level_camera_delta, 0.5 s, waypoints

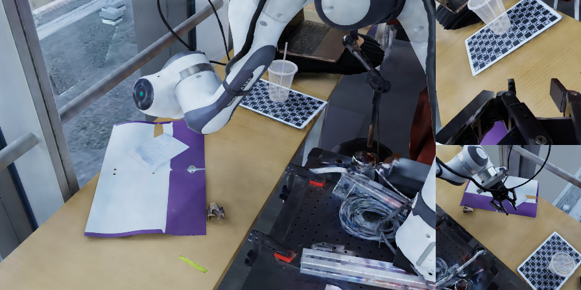R 16 687 1012, 51 56 65, 49 43 -76, 45. Camera 826, 0 63 78, 100 0 0

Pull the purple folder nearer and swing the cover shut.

R406520288516493556499
